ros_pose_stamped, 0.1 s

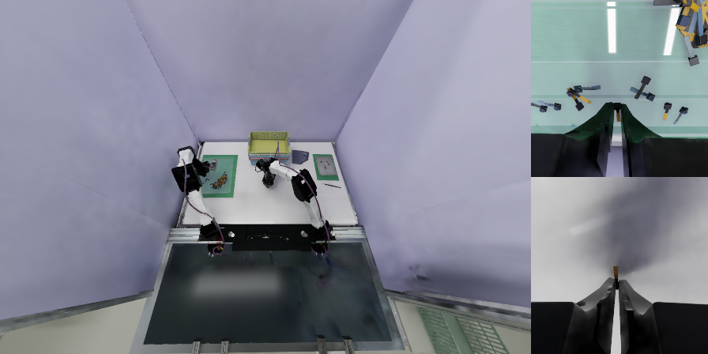R 321 -11 25, 14 -7 -99, -34 -94 2, 6. L 413 449 31, 1 -34 -94, -100 -4 1, 6. Camera -169 17 954, 52 -1 -85, -1 -100 1
right_pose: {position: {x: 0.3211, y: -0.0108, z: 0.0254}, orientation: {x: 0.982, y: -0.172, z: 0.074, w: 0.025}}
right_gripper: {position: 0.0061}
left_pose: {position: {x: 0.4125, y: 0.4494, z: 0.0311}, orientation: {x: 0.710, y: -0.682, z: 0.123, w: 0.123}}
left_gripper: {position: 0.0061}

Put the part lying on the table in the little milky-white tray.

right_pose: {position: {x: 0.3213, y: -0.0109, z: 0.0367}, orientation: {x: 0.982, y: -0.172, z: 0.074, w: 0.021}}
right_gripper: {position: 0.0006}
left_pose: {position: {x: 0.4123, y: 0.4493, z: 0.0411}, orientation: {x: 0.711, y: -0.682, z: 0.120, w: 0.122}}
left_gripper: {position: 0.0014}
